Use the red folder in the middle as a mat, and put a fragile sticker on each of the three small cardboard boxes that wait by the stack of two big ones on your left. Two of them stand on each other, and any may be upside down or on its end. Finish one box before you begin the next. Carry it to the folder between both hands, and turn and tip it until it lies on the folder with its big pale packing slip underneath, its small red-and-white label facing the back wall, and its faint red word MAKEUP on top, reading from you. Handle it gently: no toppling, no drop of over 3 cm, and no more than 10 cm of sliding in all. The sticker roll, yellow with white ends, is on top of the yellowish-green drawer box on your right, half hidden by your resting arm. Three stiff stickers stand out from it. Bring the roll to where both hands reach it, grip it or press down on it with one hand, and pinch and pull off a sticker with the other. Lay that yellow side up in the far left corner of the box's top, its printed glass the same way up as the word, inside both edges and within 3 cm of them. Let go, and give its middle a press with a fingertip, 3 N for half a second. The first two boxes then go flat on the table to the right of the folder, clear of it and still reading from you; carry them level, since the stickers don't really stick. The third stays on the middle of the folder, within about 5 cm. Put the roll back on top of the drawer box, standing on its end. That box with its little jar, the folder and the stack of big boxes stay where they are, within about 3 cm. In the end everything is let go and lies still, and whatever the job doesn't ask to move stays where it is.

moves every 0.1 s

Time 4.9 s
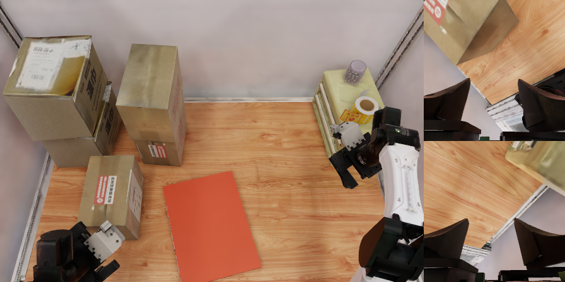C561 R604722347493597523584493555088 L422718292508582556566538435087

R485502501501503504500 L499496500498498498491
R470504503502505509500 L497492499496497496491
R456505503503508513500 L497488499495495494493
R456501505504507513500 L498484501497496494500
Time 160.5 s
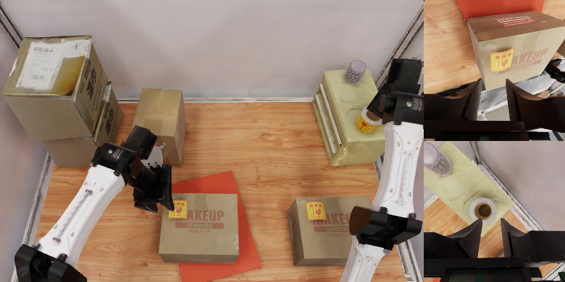C561 R619686379549567556576499435037 L469714321532595504595468498037

R494498488496500500500 L506502509512509522473
R499506491495501500500 L507506508512510524484
R499512492494501500500 L501506509510506520489
R499515493493501501500 L499503510508504516484
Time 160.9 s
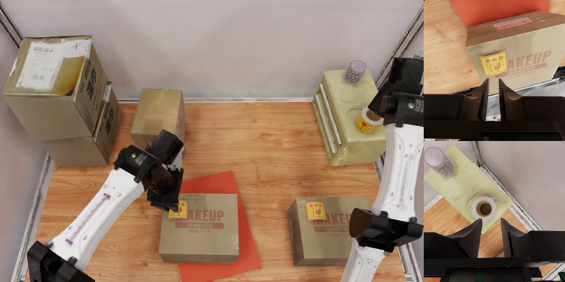C561 R619683378550566557576499435037 L474714321518598511597484484013

R499514493494501501500 L497502509506503512484
R499509494495501500500 L500501508506503511491
R499509495495501500500 L503501506505504510500
R499508495496500500500 L505501504505505510500
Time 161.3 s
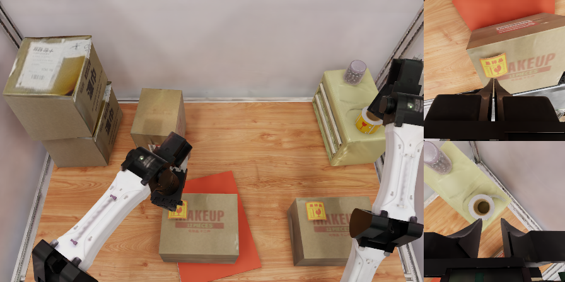C561 R619685377550567554575497434037 L476715322512598515598491480000

R498506497 L504500505505504509500
R499505500 L500501505504503508500
L497500506503501507500
R499497502 L496500507502500506500
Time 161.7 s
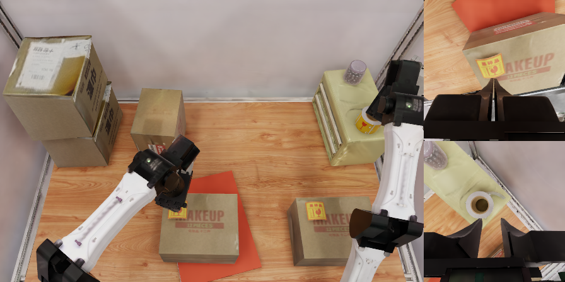C561 R618687376550569552575496434037 L477715322509598517597495477000

R500497501 L496500507502500505500
R500497501 L496500506501500505500
R500497501 L496500505501500505500
R500497501 L497500504501500504500
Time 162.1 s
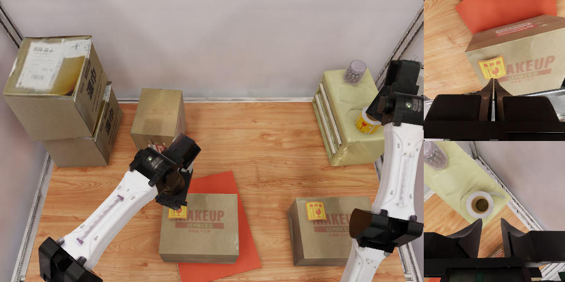C561 R618687376550569552575496434037 L477715323507598518597497477000

R500497501 L497501502
R500498501
R500498501
R500498501
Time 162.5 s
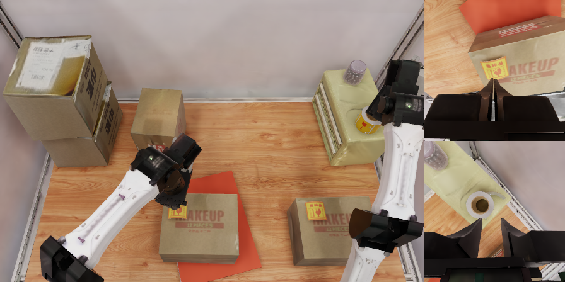C561 R618687376550569553575496434037 L476715323505598518597500477000

R500498501
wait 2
L504506503501501499500
L506512506502501498500
L506513506
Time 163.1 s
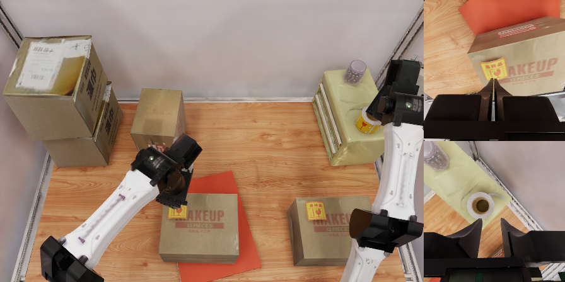C561 R618687376550569553575496434037 L476715324505598519597499477000

L505518505
L502519502
L502517501
L501516500
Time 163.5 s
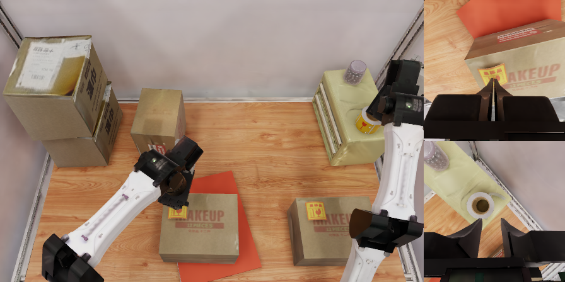C561 R618686376550569553575496434037 L477719325506598519597499477000

L501514500500500500500
L500514499
L500514499
L499515498499500500500
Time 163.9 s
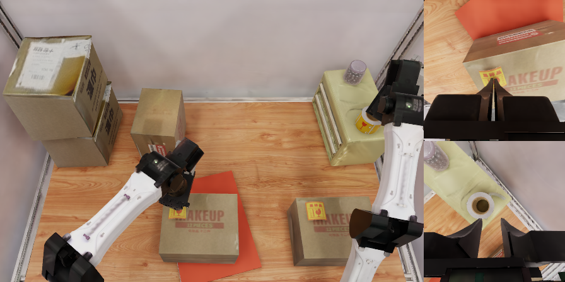C561 R618686376550569553575496434037 L477721325505598520597499476000

L499513498
L499512497
L498512496
L498512495
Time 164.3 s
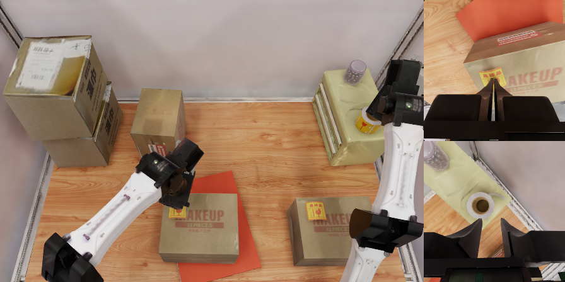C561 R618686376550569553575496434037 L477721325506598521597500476000

L498512495497500501500
L499512495497500501500
L498512495496500501500
L499512494496500501500
L499512494496500501500
L499512494496499501500
L499512494495500501500
R485497501501492501500 L498498492494500502500
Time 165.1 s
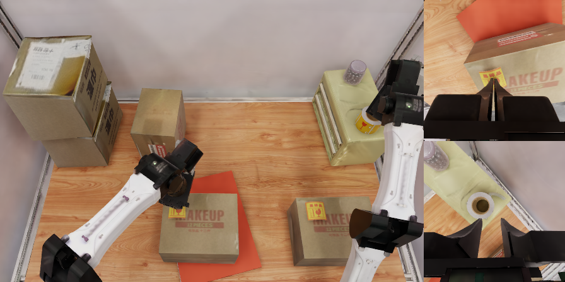C561 R618686376550569553576496435037 L477721326506597522597500476000

R470493503502484502500 L497484490492500504500
R469493503502484502500 L496482490492500504500
R463493501503480503494 L500474497497503501514
R462501498502477503494 L502470503502506499506
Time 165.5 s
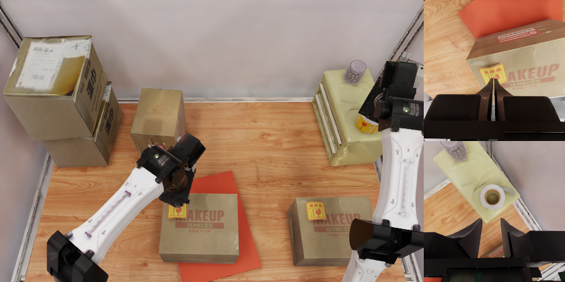C561 R610682376541568561583499445036 L477717326503598518597501476001

R458513490499473504492 L498473508508512497510
R455512489500470504500 L492480510512517496500
R453510490503469504493 L481488504514521497514
R453511490503469504495 L477485502517524495509
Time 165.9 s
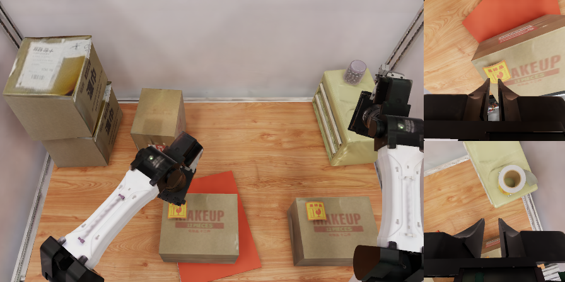C561 R597685368520570568595501470026 L475714326507597524592503460015

R466511496503476503500 L482481504516518494507
R466513495503476503500 L485480507517518493510
R465517493502475503500 L486484506517519493509
R470519493500480503500 L488491504513516494507
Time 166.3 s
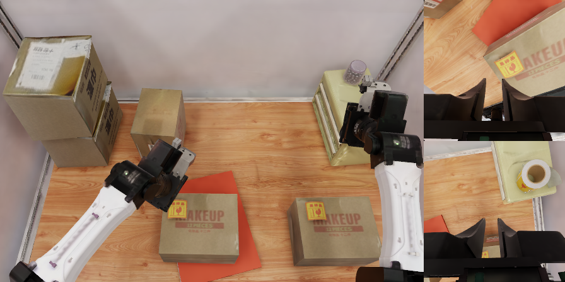C561 R588687363503569572600504492025 L468711326515593534584507446027

R466518490502478503493 L486489503514517494510
R464517489503476503493 L487485504517518493509
R470519489502479503495 L490489503514516494507
R466517488502478503495 L489489502515517494510
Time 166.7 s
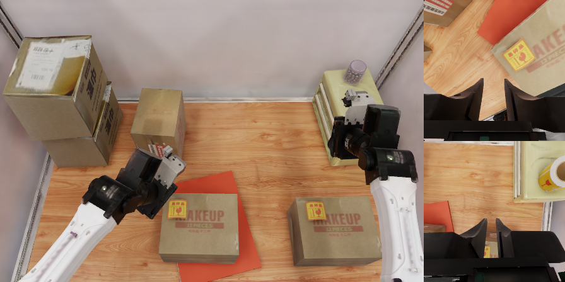C561 R579690358488567573599505511018 L462710325522589541576511436038

R463518488504476504500 L491488503517519493509
R468520489502480504500 L493493502514516494506
R465521486502478504500 L492492501515517494509
R464519485503477504500 L495491502517519493509
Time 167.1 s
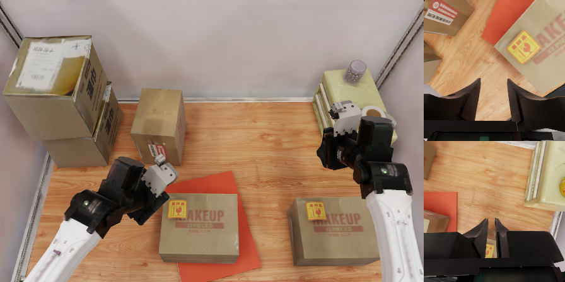C561 R572693353476565572596506527014 L458709324529584546568516428047

R468520487502480503500 L496495501515516494507
R464521483502479504494 L496496499516517494510
R463520483503478504494 L498495500518519494509
R468521484502480504500 L499496501515517494507
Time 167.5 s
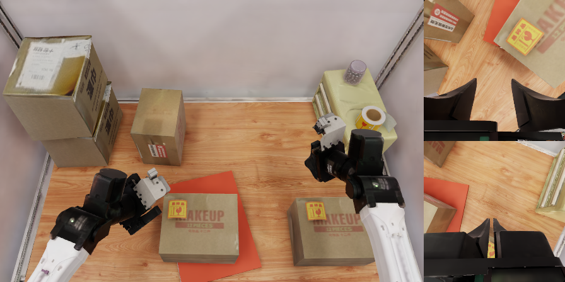C561 R562697346460561568588507546008 L453712322538578550556523421062

R466522482502478504500 L500498499516518494510
R464522481503477504500 L503499499518520494509
R468522482502480504500 L503501498516518494507
R465523479502478505500 L504502498517519494510
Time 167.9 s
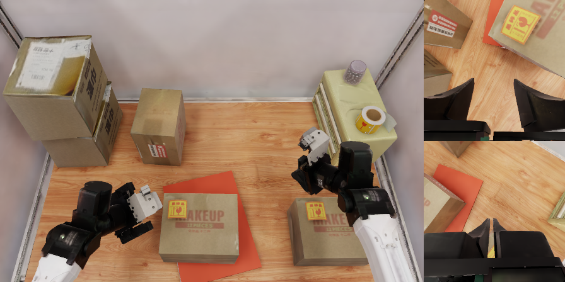C561 R554702340447558562578506562008 L451715319547572552546531416073

R465523478503477505500 L506501499519520494509
R470522482502480505500 L507503499517517494506
R467525479502478505492 L508504498518518494507
R466525478502476505492 L510503499520520494507
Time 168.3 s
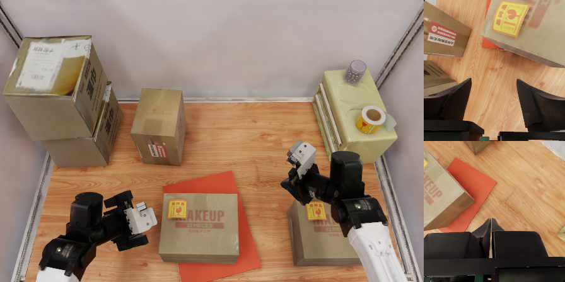C561 R546706335435554554566504575002 L450720318555564553535540415084

R471524480501480504500 L510502500517517494505
R469526477502478505500 L512504499518518495500
R469528476503476505500 L514503500520520494500
R474525479502479505500 L512502500518517495500
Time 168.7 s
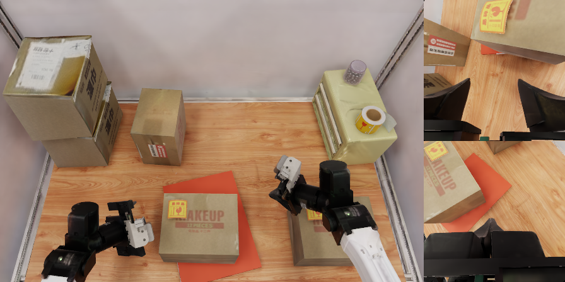C561 R538712328425551542550502586000 L451725316564557552524549416087

R473528477502477506500 L513503500519517495500
R472530476502476506500 L516502501521519495500
R476529478500479506500 L514500501518516495500
R475534476500478506500 L515502501518517495500
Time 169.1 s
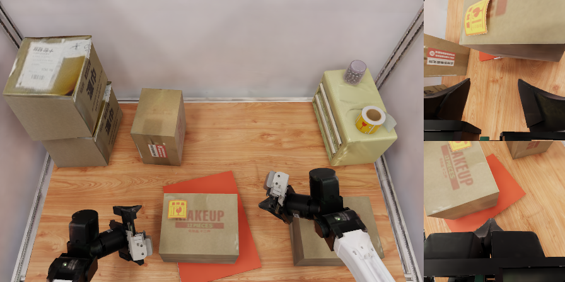C561 R532717323417546530533498594000 L453730316571550550514559420087

R477534478500478507500 L517499503519517495500
R479536477499479506500 L517501502517516496500
R483535477496482505500 L515503499513513496500
R487530480495486505500 L514500499510511496500
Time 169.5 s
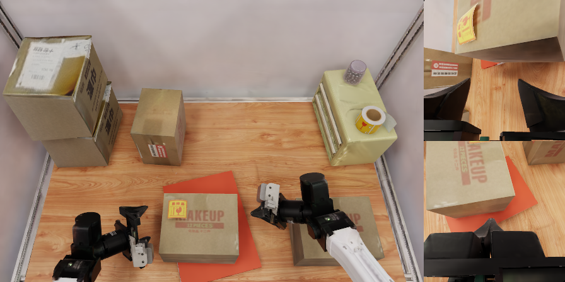C561 R527724319412543519518495598000 L456733316576545547506567426087

R490528481494489504500 L513501497507510496500
R492527481492491504500 L512502496505509497500
R493526482492492503500 L511502495503508497500
R494524482491493503500 L511501494503507496500
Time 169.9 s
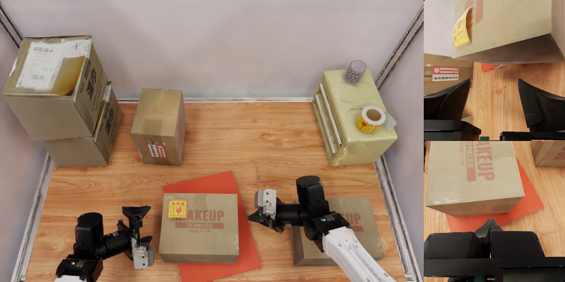C561 R525728317410542514513494599000 L458735316578544545502570428087

R494523482491493503500 L510502494502506496500
R495523482490493503500 L510503493502506496500
R495523482490493503500 L510502494501506496500
R496522482490494502500 L509501494501506496500
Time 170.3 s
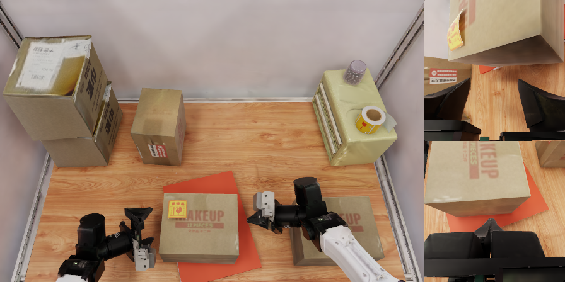C561 R525730316410542511509495599000 L459736316579544543501570428087

R496520483490495502500 L508499495501505496500
R497517484491495502500 L507498495501505496500
R497516485491496502500 L507498495501505496500
R497516485491496502500 L507498494501505496500
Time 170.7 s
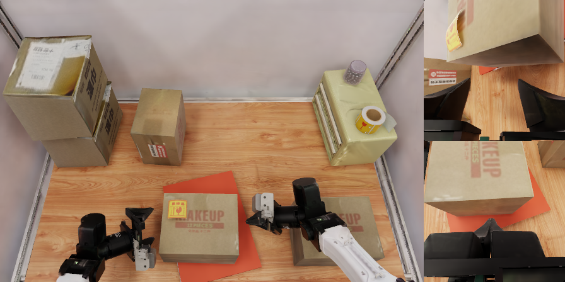C561 R524731316410542509508495600000 L459737316579543542500570429087

R498515485490497502500 L507497495501504496500
R498514486491497502500 L506497495501503497500
R499507491494498502500 L504497497501502498500
R499502495497499501500 L502497498
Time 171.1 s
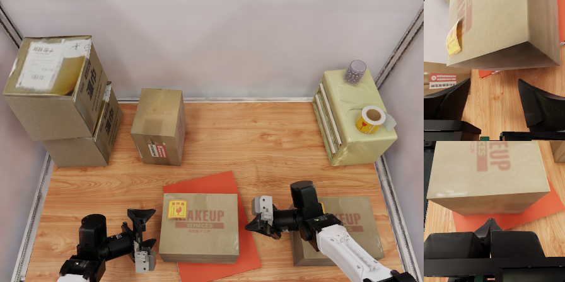C561 R524735313409541504505502600000 L460737315582541540499571429087

R500500498 L501498500
hold
hold
hold
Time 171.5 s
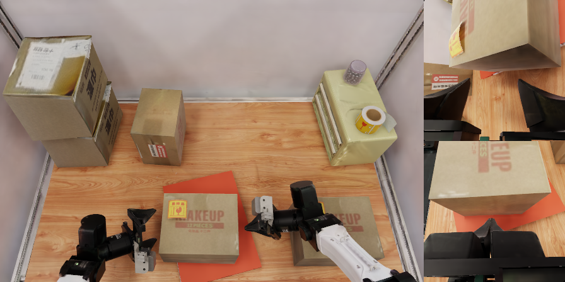C561 R524735312409540504505502600000 L461736315582540540499571430087

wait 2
R492499503500502500500 L506499503499497499500
R483498507 L513497506500495499500
R477497505 L519497503500497499500
R477497507502501501500 L519497503500498499500
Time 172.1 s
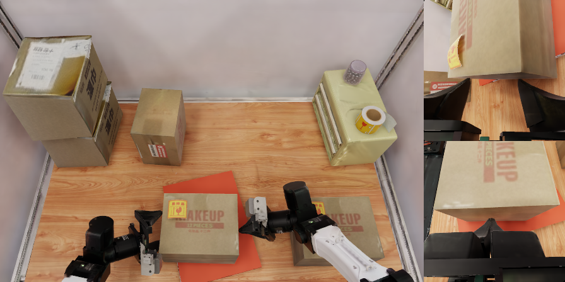C561 R519734310408539500503505600000 L466736313584540538499571430087

R483495507503501502500 L515495500501501498500
R485492505505498504500 L517492495501506496500
R485483506508497505500 L517484495503508495500
R484475508510496506500 L518476497506509494500
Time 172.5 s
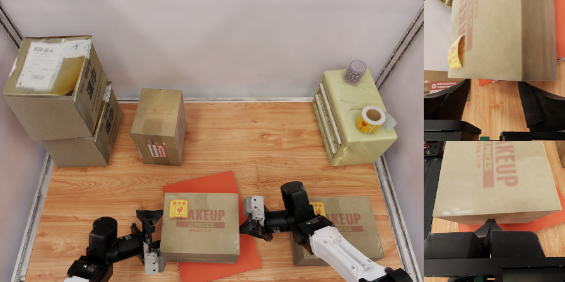C561 R518734311408539501504507600000 L467736314582540540500570429087

R484468508510496506500 L518470496506509494500
R485462508510496506500 L517464496505509494500
R486455506510496505500 L516457495504509494500
R487449504509496505500 L516451495504509493500
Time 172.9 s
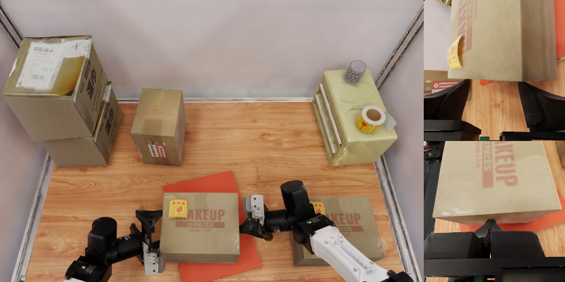C561 R518732311408540501505508600000 L467733313582541540500570429087

R489441506511496506500 L519441498506510492500
R490437507511495507500 L522435499506511491500
R494446516510496508500 L529436509507513489500
R498457526510497508500 L535439518509515487500
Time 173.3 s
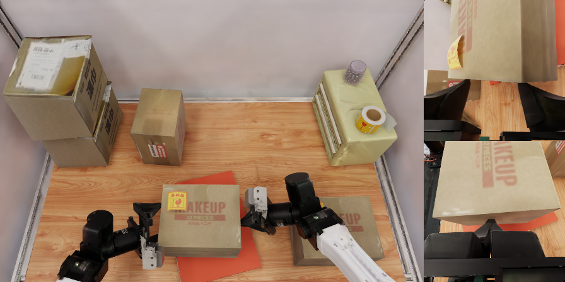C561 R519721314408539505507504600000 L468723316582539541501571430087

R499467529509497508500 L539444522510517487500
R501474533509497509500 L544449525511519486500
R502475537510497510500 L547451526511520485500
R503472539512498510500 L549450526512521484500
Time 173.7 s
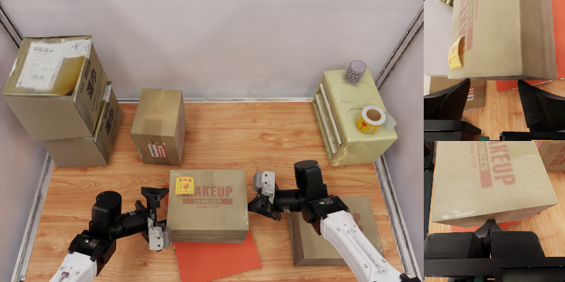C561 R524720324409540512514504599000 L473722326584538538500569428087

R503470541513498510500 L550452528512521484500
R502469542514497510500 L549454529512521484500
R501469542514497511500 L549456528511521485500
R501471541513497510500 L550458528511521485500
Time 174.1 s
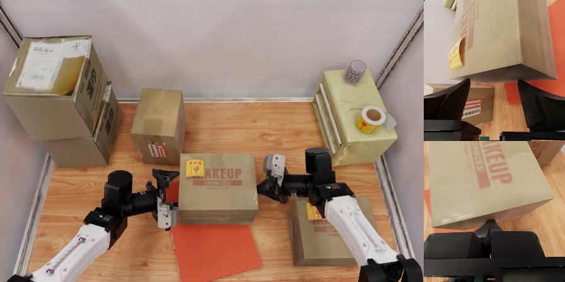C561 R530720337410539521523501597000 L479721339588534534501569428087

R502472539513497510500 L551459528510521485500
R501471538512497510500 L551461527510520486500
R505472536512497509500 L554461526510520486500
R507473534511496509500 L557461523510519486500
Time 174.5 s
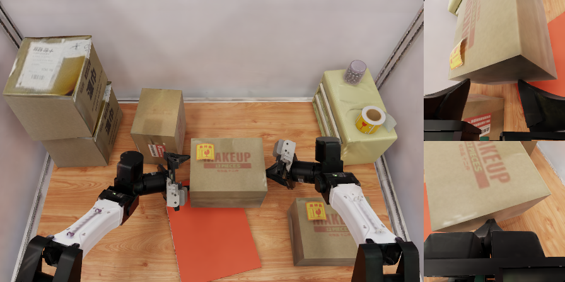C561 R538720350412537530531497595000 L486721351591530530501569428087

R507474529510496509500 L557462519509518487500
R511475524510496508500 L560462516509516487500
R513477519510496508500 L562463513509515487500
R508477513509494508500 L557464509510514488500
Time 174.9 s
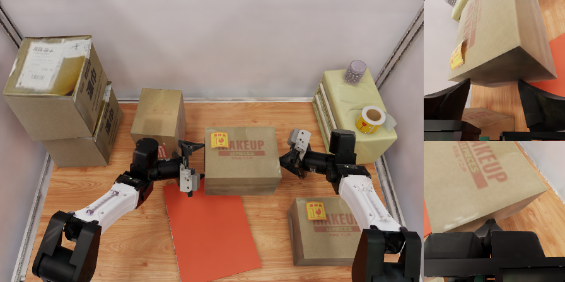C561 R548720359415536539540494592000 L497721360593525526501569428087

R511478509508494508500 L560464507510512488500
R513480506508494509500 L562464506510510489500
R505479501507493509500 L554464503510509490500
R508481498506494509500 L558465499510509489500
